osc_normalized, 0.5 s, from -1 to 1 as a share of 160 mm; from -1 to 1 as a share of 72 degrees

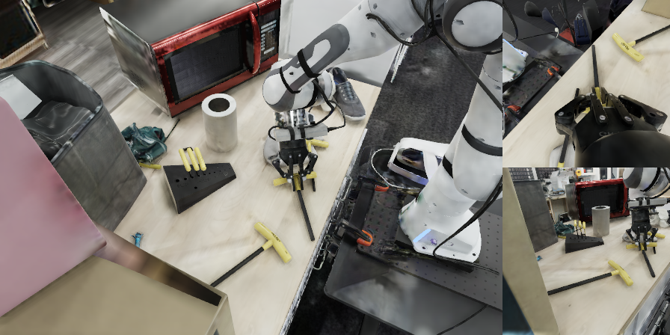R 369 91 20, -40 53 -75, 83 56 -5, 15. Camera 246 659 824, 26 -56 -79, -90 -43 0

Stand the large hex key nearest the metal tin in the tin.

[0.038, -0.010, 0.570, -0.025, -0.017, 0.002, 1.00]
